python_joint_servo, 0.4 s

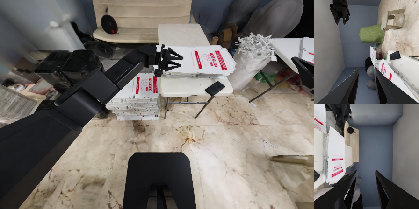R joints 37 60 -43 -132 16 17 -4, 446 -337 504, 91 42 0, 0 -1 100, 43. L joints 49 -13 -50 67 -50 -8 60, 612 -77 350, -12 -99 -6, 0 6 -100, 35. Torso joints 20. Base. Camera 217 26 645, 50 0 -87, 0 -100 1
right.servo_j([0.642, 1.056, -0.755, -2.308, 0.272, 0.300, -0.067])
right.gripper.move(0.043)
left.servo_j([0.855, -0.227, -0.868, 1.170, -0.880, -0.132, 1.051])
left.gripper.move(0.035)
torso.move(0.020)
base.move(0.000, 0.000, 0.000)

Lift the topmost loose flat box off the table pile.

left.gripper.move(0.036)
base.move(0.018, 0.009, 0.001)
